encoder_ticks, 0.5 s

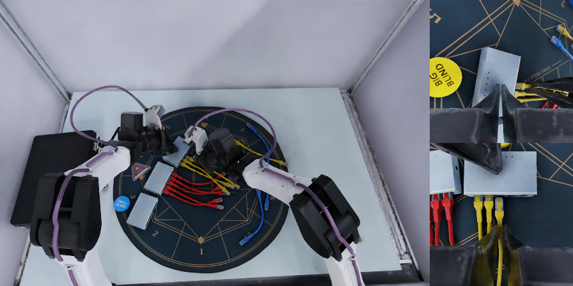R joints 38 132 89 3 -18 -13, 426 90 28, 39 70 -60, 87 -49 -1, 6. L joints -6 119 74 -4 31 -11, 467 170 45, 52 -57 -64, -26 -82 51, 0. Camera 63 48 837, 47 -2 -88, 0 -100 2
2485,3547,3062,2085,1843,1899,6,1982,3398,2885,2001,2396,1927,0

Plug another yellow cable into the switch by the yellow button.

2485,3547,3065,2084,1850,1903,0,1982,3413,2879,1952,2379,1935,0
